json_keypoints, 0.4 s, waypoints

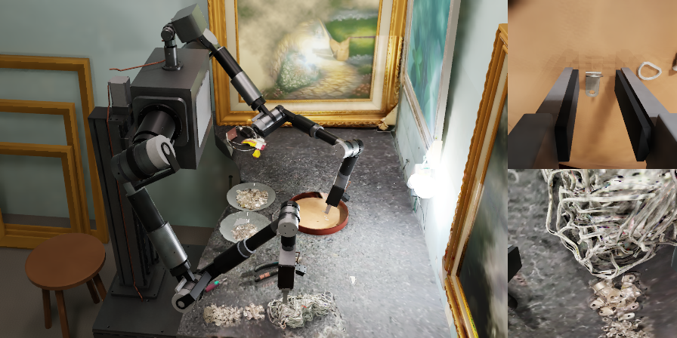R 393 -415 84, -1 0 -100, 0 -100 0, 82. L 523 54 22, -25 5 -97, -22 -98 0, 19. Camera 422 -1559 1287, -9 82 -56, 99 11 0
{"right": {"points": [393.8, -414.7, 203.6, 393.0, -364.1, 83.4, 393.4, -466.1, 83.8]}, "left": {"points": [552.9, 47.2, 138.0, 518.8, 34.7, 22.0, 527.2, 72.5, 21.9]}}

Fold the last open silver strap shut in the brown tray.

{"right": {"points": [393.1, -414.7, 203.6, 392.3, -364.1, 83.4, 392.6, -466.1, 83.8]}, "left": {"points": [554.5, 48.6, 137.9, 520.7, 37.2, 21.8, 528.9, 74.5, 22.0]}}
